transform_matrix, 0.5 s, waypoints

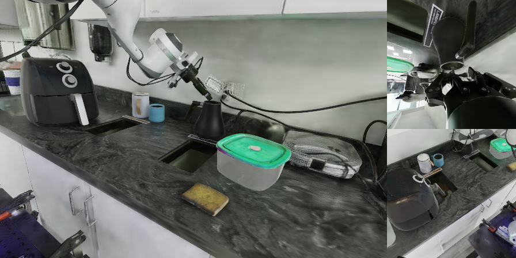R 818 -185 176, 41 -59 -69, 86 51 7, 49. Camera 6 -535 336, 83 43 -35, 48 -87 8
matrix: -0.314 0.856 0.411 0.818 0.624 0.512 -0.590 -0.185 -0.716 0.071 -0.695 0.176; gripper: 0.049

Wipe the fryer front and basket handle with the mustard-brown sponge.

matrix: -0.344 0.890 0.299 0.659 0.496 0.442 -0.747 -0.263 -0.798 -0.108 -0.593 0.182; gripper: 0.048
